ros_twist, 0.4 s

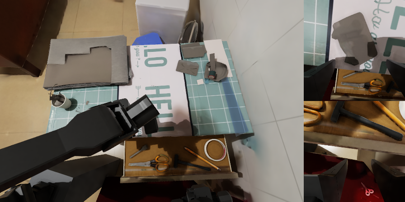R 131 -184 -54, 35 11 -93, 42 -91 5, 39. L 281 92 37, 16 -1 -99, 45 -89 8, 86. Camera 242 5 519, 30 9 -95, 26 -96 0

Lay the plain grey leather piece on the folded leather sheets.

right_twist: {linear: {x: 0.000, y: 0.000, z: 0.000}, angular: {x: 0.00, y: 0.00, z: 0.00}}
right_gripper: {position: 0.039}
left_twist: {linear: {x: 0.053, y: 0.050, z: 0.003}, angular: {x: -0.05, y: 0.30, z: 0.86}}
left_gripper: {position: 0.086}
